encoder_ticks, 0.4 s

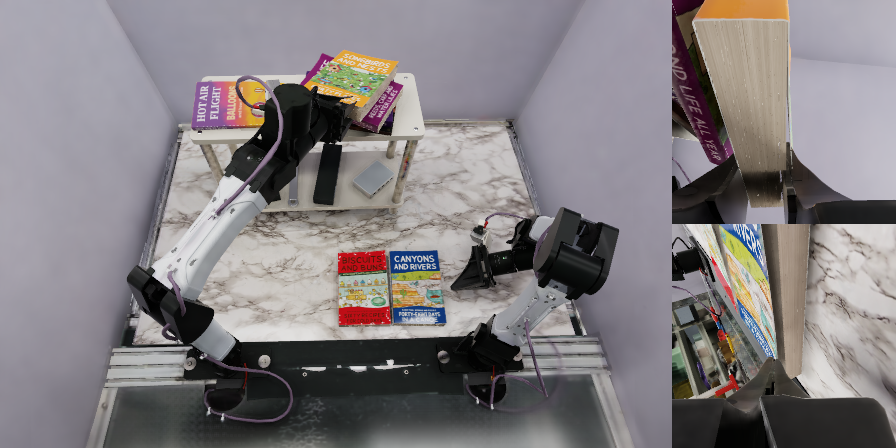R joints -30 106 48 -70 -50 -45, 171 -272 51, 3 87 -50, -3 -50 -87, 0. L joints -36 91 103 -22 -9 -92, 397 8 439, 87 -45 -19, 17 -9 98, 21. Camera -146 52 945, 49 -2 -87, -3 -100 0
1704,3253,2599,1251,1474,1533,0,1640,3084,3215,1796,1948,1000,21

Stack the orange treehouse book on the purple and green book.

1704,3253,2599,1251,1474,1532,0,1641,3134,3327,1671,1951,990,18
